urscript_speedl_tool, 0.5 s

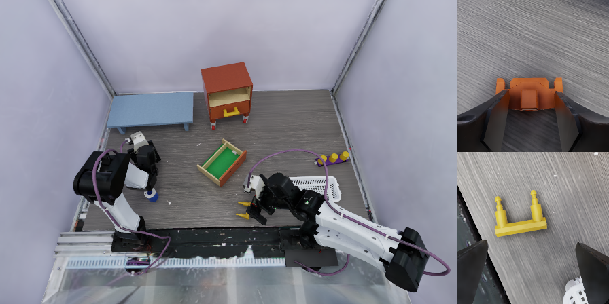R 91 858 284, -66 69 27, 38 -1 93, 90. L -374 906 525, -45 39 81, 87 0 48, 49. Camera 929, -1 86 51, 100 1 0

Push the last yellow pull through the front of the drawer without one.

speedl(in_tool([-0.007, -0.007, -0.009, 0.14, 0.03, -0.13]), a=5) # right
rq_move(1) # right
speedl(in_tool([0.000, 0.000, 0.000, 0.00, 0.00, 0.00]), a=5) # left
rq_move(117) # left
